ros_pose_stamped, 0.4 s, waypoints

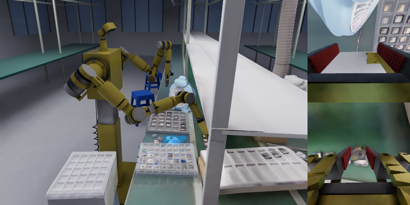R 720 -233 50, 45 18 -87, 9 -98 -15, 36. L 406 426 218, -2 0 -100, -1 -100 0, 83. Camera 492 -1495 761, -10 93 -34, 99 11 0
right_pose: {position: {x: 0.7195, y: -0.2327, z: 0.0498}, orientation: {x: -0.968, y: -0.026, z: -0.236, w: 0.084}}
right_gripper: {position: 0.0362}
left_pose: {position: {x: 0.4058, y: 0.4261, z: 0.2177}, orientation: {x: 1.000, y: -0.006, z: -0.010, w: 0.001}}
left_gripper: {position: 0.0830}

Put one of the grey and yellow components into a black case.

right_pose: {position: {x: 0.7136, y: -0.2333, z: 0.0438}, orientation: {x: -0.968, y: -0.029, z: -0.235, w: 0.083}}
right_gripper: {position: 0.0310}
left_pose: {position: {x: 0.4060, y: 0.4258, z: 0.2172}, orientation: {x: 1.000, y: -0.006, z: -0.011, w: 0.001}}
